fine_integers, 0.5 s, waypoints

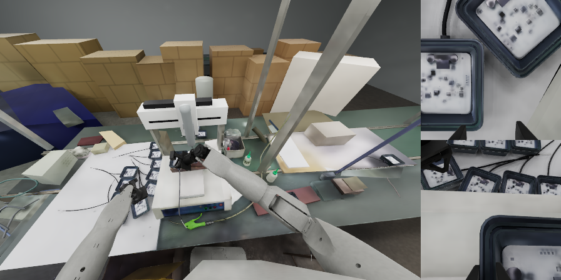R 523 264 354, 0 77 -64, 99 9 11, 11. L 413 505 159, 20 13 -97, 54 -84 0, 33. Base. Camera 157 60 965, 69 1 -73, 0 -100 -1
52283,26396,35424,-15969,-18360,-8592,1066,41343,50486,15928,-29309,-8697,-3566,3323,0,0,0

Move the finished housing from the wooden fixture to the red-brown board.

45047,17473,33700,-15945,-18358,-8472,0,41350,50482,15931,-29314,-8701,-3568,3283,-5,-22,-3
